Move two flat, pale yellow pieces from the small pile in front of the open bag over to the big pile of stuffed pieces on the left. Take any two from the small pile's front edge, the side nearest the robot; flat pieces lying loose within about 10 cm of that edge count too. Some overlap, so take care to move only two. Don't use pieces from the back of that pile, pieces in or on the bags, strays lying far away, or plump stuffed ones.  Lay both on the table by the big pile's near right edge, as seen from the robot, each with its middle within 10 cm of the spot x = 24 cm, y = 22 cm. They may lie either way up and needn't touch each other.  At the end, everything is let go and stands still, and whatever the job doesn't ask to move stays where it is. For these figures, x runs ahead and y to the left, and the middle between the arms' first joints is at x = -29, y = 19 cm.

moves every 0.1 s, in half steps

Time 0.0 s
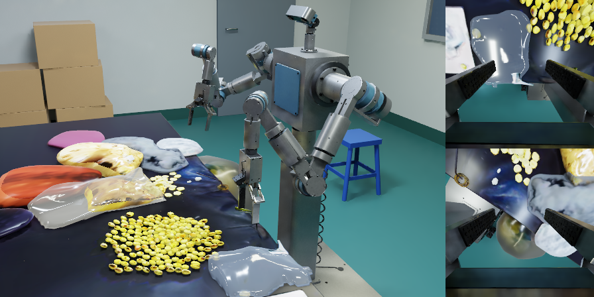C520 R468668778482598488417491554092e491643830 L519678581498600500463499593093e568647580

R490508486503494499490
R484520473504488495490 L506502496
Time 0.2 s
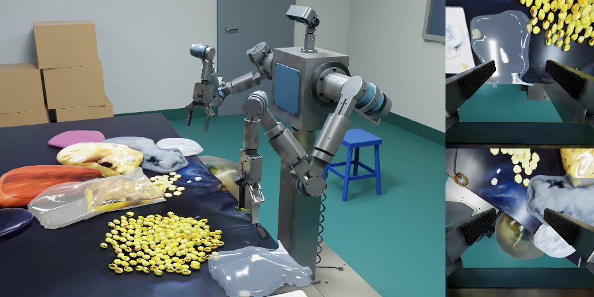C520 R467669777482598489416491553090e490643830 L519678581498600500463499593093e568647580

R466538449507478494482e481488489 L506502496
R449554430510472491489e472486472
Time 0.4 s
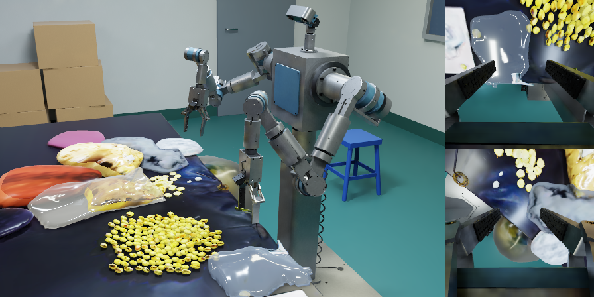C520 R461673770486599489410492543075e487642828 L519678581498600500463499593093e568647580

R445566424512466490484
R447576425512462490490
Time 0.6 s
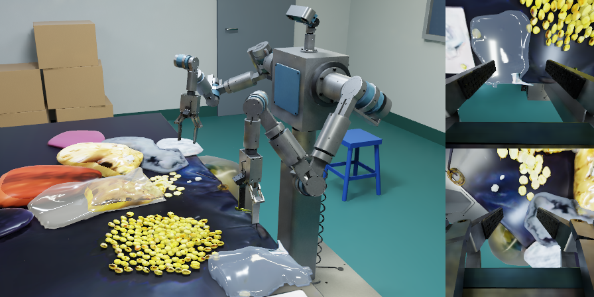C520 R454680762491599492404494529065e484641822 L519678581498600500463499593093e568647580

R455584432512464490484
R462592441512464490489
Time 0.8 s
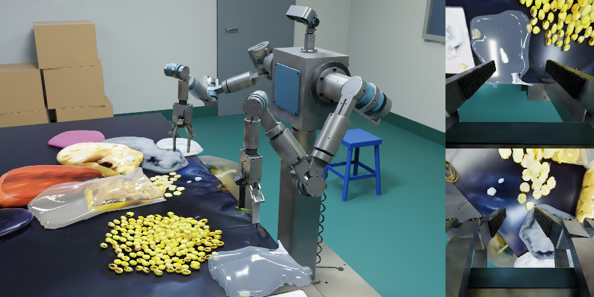C520 R449689755496600495401497515054e482641817 L519678581498600500463499593093e568647580

R477588459510470491492e502520448
R488580476509478493500e512526457
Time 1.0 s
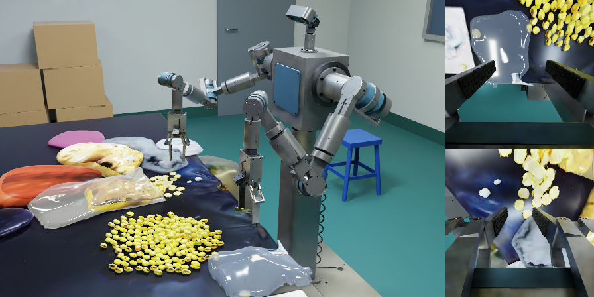C520 R446698751498600498400498504050e482642812 L519678581498600500463499593093e568647580

R498558489506488496500
R505538498
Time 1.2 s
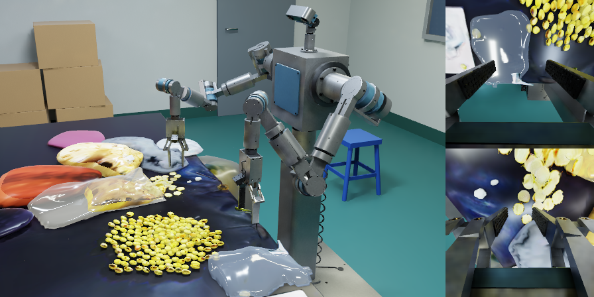C520 R445702749500600499400500500050e483643810 L519678581498600500463499593093e568647580

R506520500
R506510500
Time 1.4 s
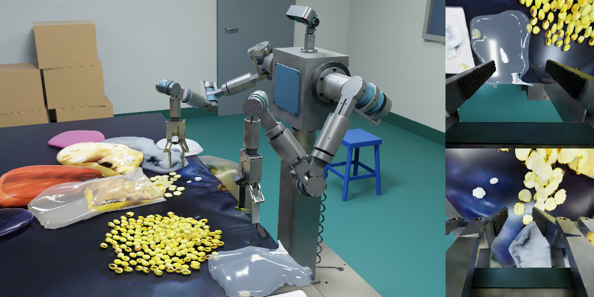C520 R445704749500600499400500500050e483644810 L519678581498600500463499593093e568647580

R506506502
R506506502
R506506502
R506506502
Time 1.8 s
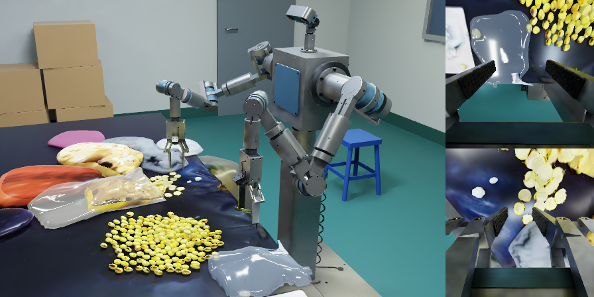C520 R445704749500600499400500500050e483644810 L519678581498600500463499593093e568647580

R504504501
hold
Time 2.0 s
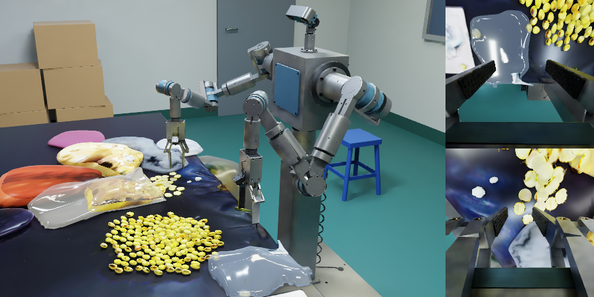C520 R445704750500600499400500500050e483644810 L519678581498600500463499593093e568647580

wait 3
R502518501
R503536503
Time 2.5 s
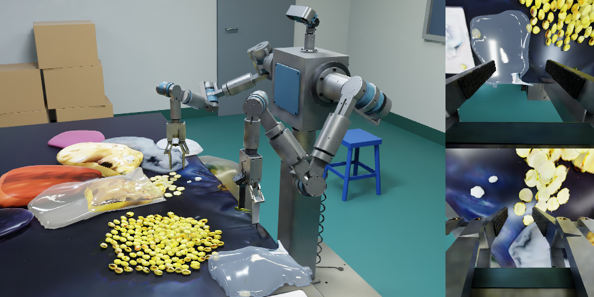C520 R446707750500600500400500500050e484645810 L519678581498600500463499593093e568647580

R503542503
R501540503
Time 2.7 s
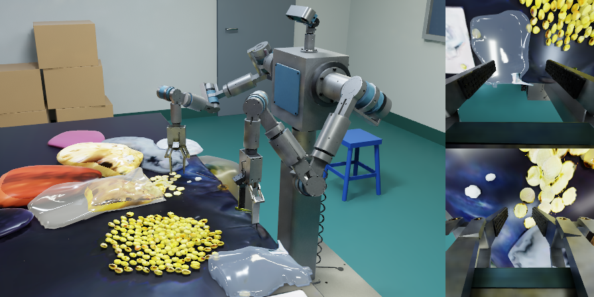C520 R446711750500600500400500500050e486647811 L519678581498600500463499593093e568647580

R502526501
R500514500e513514494
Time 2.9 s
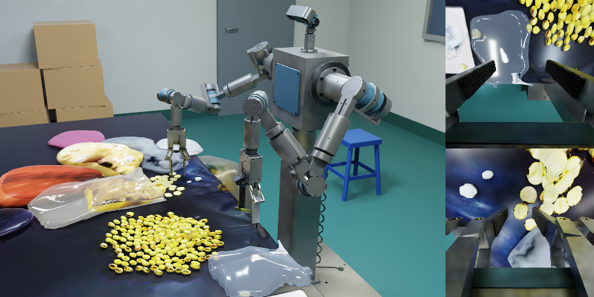C520 R446714750500600500400500500050e487648811 L519678581498600500463499593093e568647580

R500506500e511512493
hold
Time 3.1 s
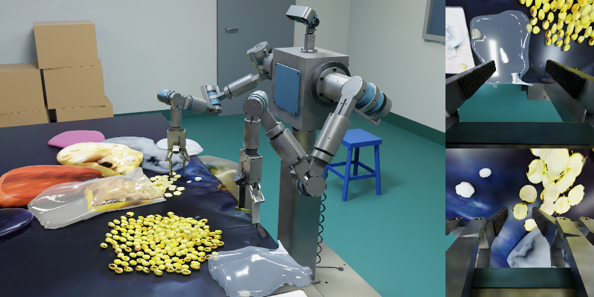C520 R446715750500600500400500500050e488649810 L519678581498600500463499593093e568647580

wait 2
R500502500
R500504500
hold
R500504500
R500506500
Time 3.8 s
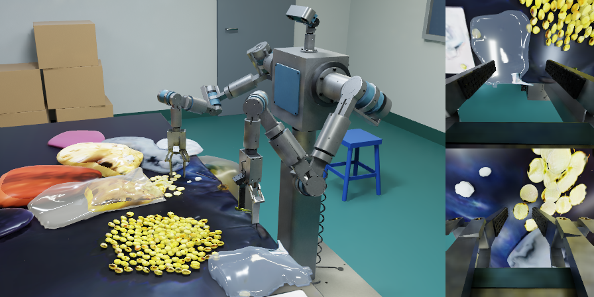C520 R446715750500600500400500500050e488649810 L519678581498600500463499593093e568647580

R500504500
R500500500
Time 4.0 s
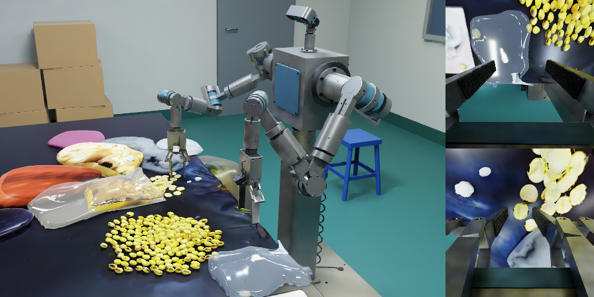C520 R446715750500600500400500500050e488649810 L519678581498600500463499593093e568647580

hold
R500500500
R499498502
R501496503
hold
R500498500500500500495
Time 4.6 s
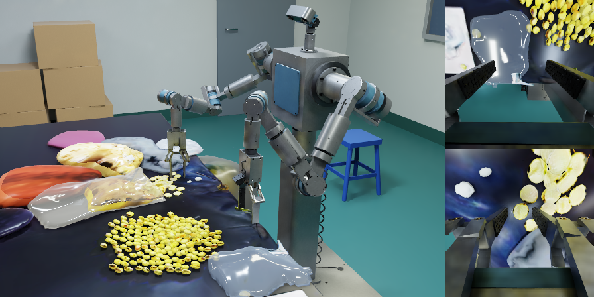C520 R446715750500600500400500500049e488649810 L519678581498600500463499593093e568647580

R500498500500500500495
R500498500500500500492
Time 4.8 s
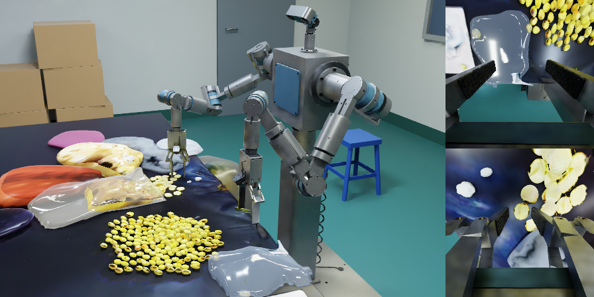C520 R446715750500600500400500500046e488649810 L519678581498600500463499593093e568647580

R502500501500500500492
R501500503500500500492
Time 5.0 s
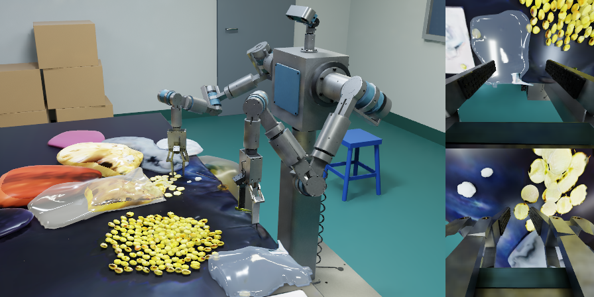C520 R447715750500600500400500500039e488649810 L519678581498600500463499593093e568647580

R500498500500500500492
R498500499500500500492
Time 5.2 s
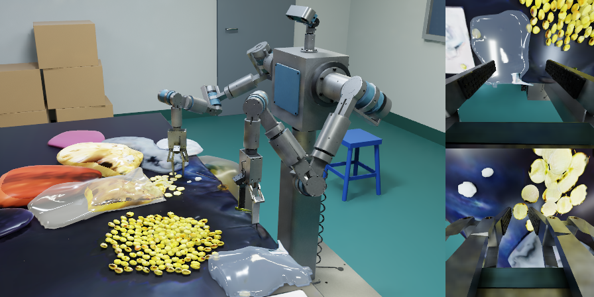C520 R447715750500600500400500500034e488649811 L519678581498600500463499593093e568647580

R498500499500500500492
R500500500500500500492
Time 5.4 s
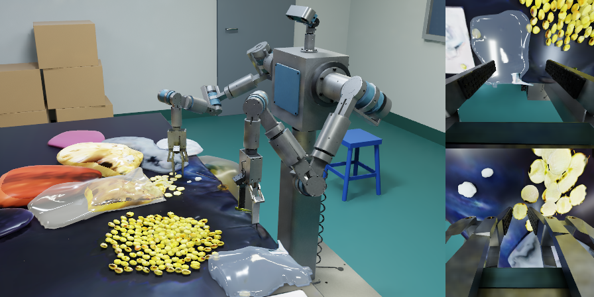C520 R447715750500600500400500500032e488649811 L519678581498600500463499593093e568647580

R499500502500500500495
R500500500500500500495
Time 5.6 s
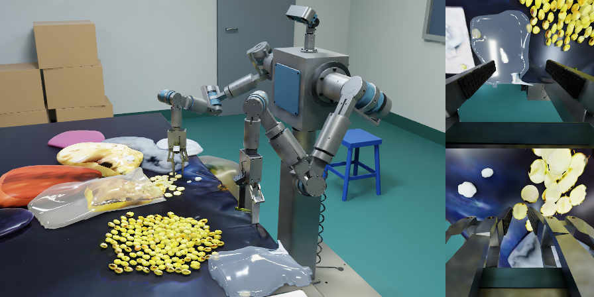C520 R447715750500600500400500500032e488649811 L519678581498600500463499593093e568647580

R500490500500500500506
R500482500
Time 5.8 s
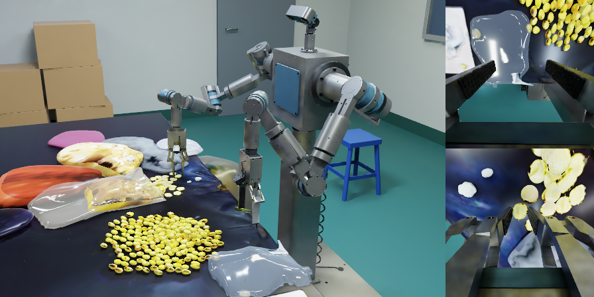C520 R447714750500600500400500500032e488649810 L519678581498600500463499593093e568647580

R500470500
R500462500
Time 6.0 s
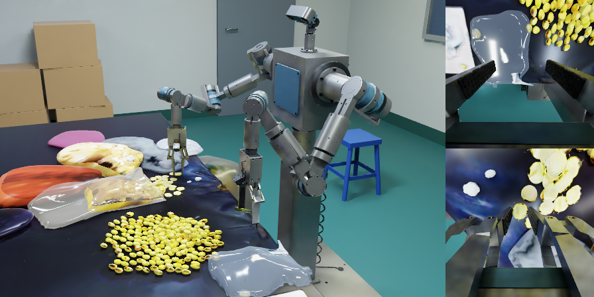C520 R447711750500600500400500500032e487648810 L519678581498600500463499593093e568647580

R500468500
R500478500e501502485
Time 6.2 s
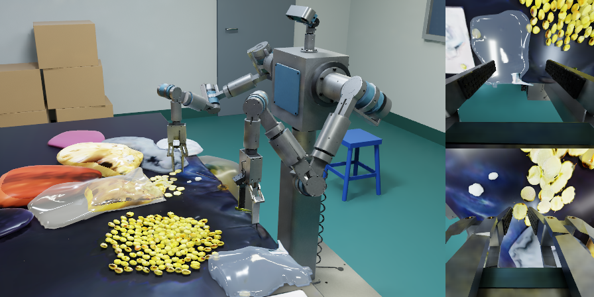C520 R447708750500600500400500499032e486647810 L519678581498600500463499593093e568647580

R500488500e505506487
R501496498
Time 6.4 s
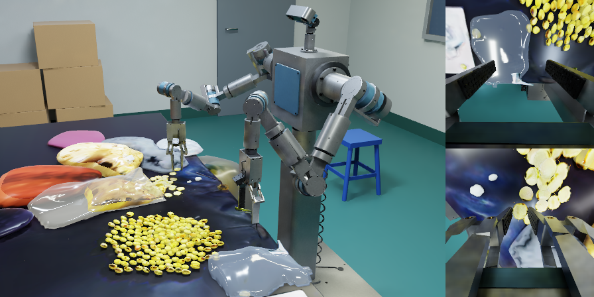C520 R446706750500600500400500501032e486647808 L519678581498600500463499593093e568647580

hold
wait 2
R491488490
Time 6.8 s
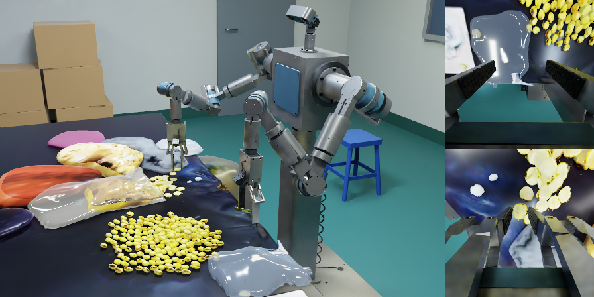C520 R446706750500600500400500501032e486647808 L519678581498600500463499593093e568647580

R480476480500502500500
R484464445499506502500
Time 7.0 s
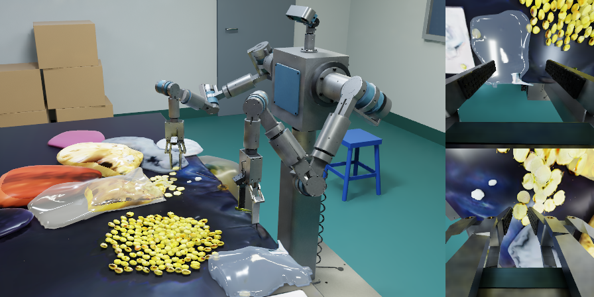C520 R444703747500600500400500502032e484645804 L519678581498600500463499593093e568647580

R490456411497506501500
R505462393496506500500
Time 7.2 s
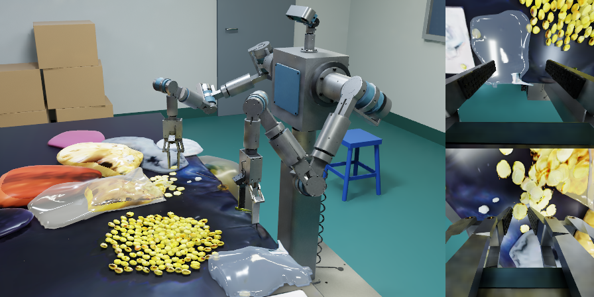C520 R443698736500600498400500504032e482643795 L519678581498600500463499593093e568647580

R517470385497508501500e505490395
R529480381497508501500e519494392
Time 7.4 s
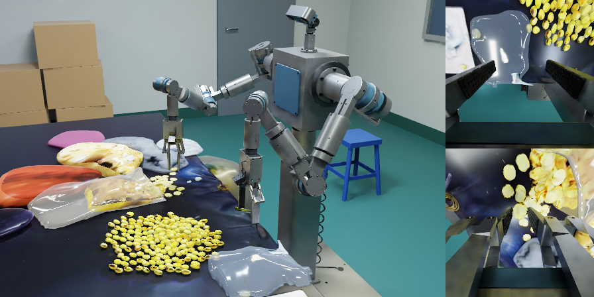C520 R446696724499600498400499508032e482641784 L519678581498600500463499593093e568647580

R538486380495510502500
R539490382495510502500
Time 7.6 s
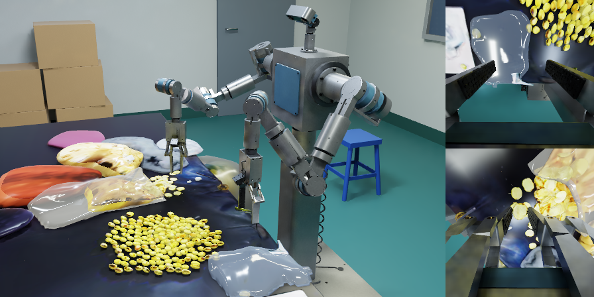C520 R450695712499600496401499512032e484640774 L519678581498600500463499593093e568647580

R541496385497510501500
R544502388497510501500
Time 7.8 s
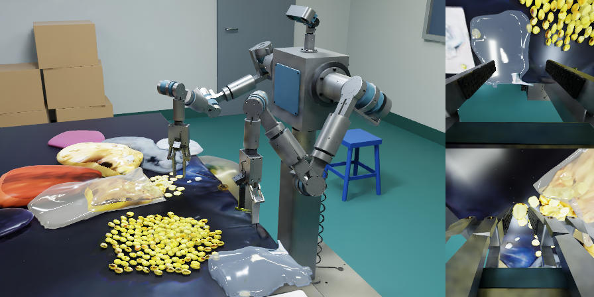C520 R453694703498600496401499516032e486639767 L519678581498600500463499593093e568647580

R547506390495508502500e546490415
R549516390496508500500e551490419
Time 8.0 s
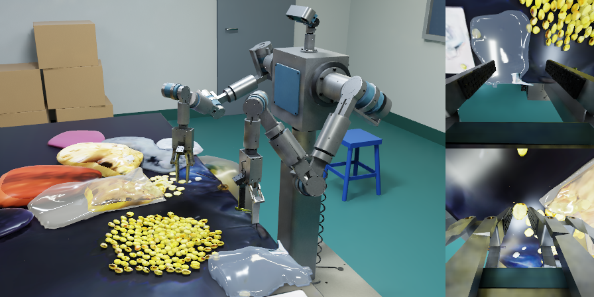C520 R459696688497600494402498520032e492637757 L519678581498600500463499593093e568647580

R551524391497508501500
R552540400497506501500
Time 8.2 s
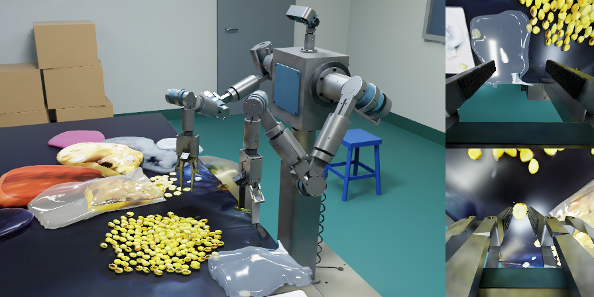C520 R464699676497600493403499524032e497635749 L519678581498600500463499593093e568647580

R547548409
R535554434
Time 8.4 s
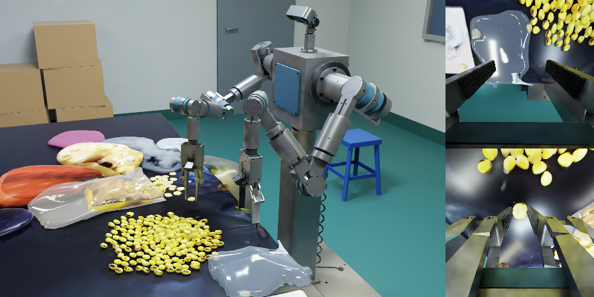C520 R468704669497600493403499525032e500634744 L519678581498600500463499593093e568647580

R524558458
R511546481
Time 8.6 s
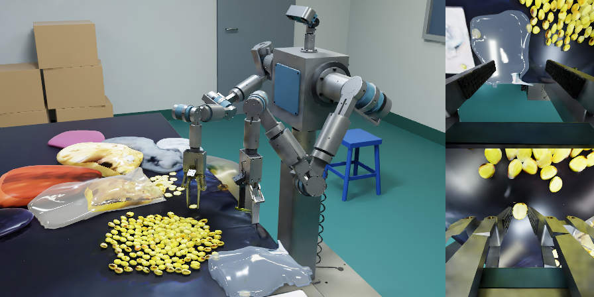C520 R470711664496600492403498524032e503634741 L519678581498600500463499593093e568647580

R504532495
R501514498500502500519
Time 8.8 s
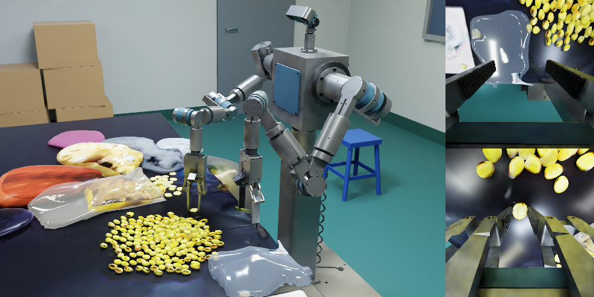C520 R471713664496600492403499525035e504634741 L519678581498600500463499593093e568647580

R500502500500502500519
R502500501500500500514
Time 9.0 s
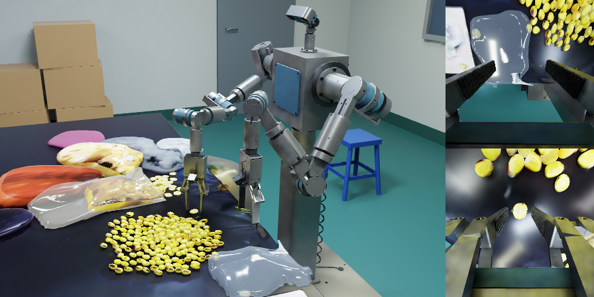C520 R471714664497600492403499525049e504634741 L519678581498600500463499593093e568647580

hold
hold
